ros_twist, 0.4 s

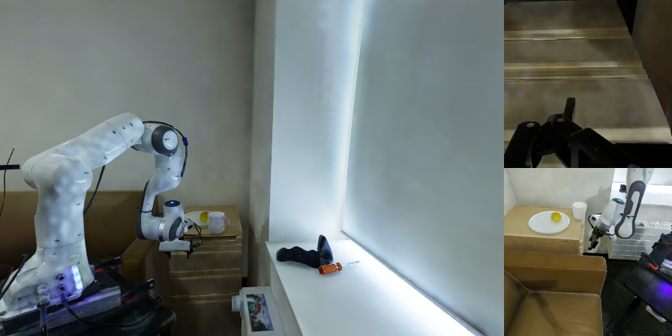R 518 177 243, 26 26 -93, -67 74 2, 83. Camera -209 -852 852, 78 61 -12, 61 -79 0

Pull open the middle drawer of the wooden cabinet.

twist: {linear: {x: -0.028, y: 0.031, z: -0.189}, angular: {x: -0.01, y: 0.00, z: -0.23}}
gripper: {position: 0.083}
